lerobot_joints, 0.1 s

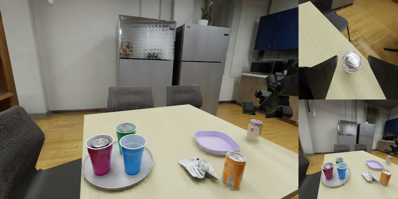R joints -41 119 83 -9 0 0, 418 -359 140, 53 -47 -70, -65 -76 1, 62. Camera 19 425 393, 88 -39 -26, -40 -92 3
{"j1.pos": -40.6, "j2.pos": 118.7, "j3.pos": 83.2, "j4.pos": -9.3, "j5.pos": 0.2, "j6.pos": -0.1, "grip.pos": 72}

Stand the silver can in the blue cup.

{"j1.pos": -40.6, "j2.pos": 119.2, "j3.pos": 83.2, "j4.pos": -8.8, "j5.pos": 0.2, "j6.pos": -0.2, "grip.pos": 93}
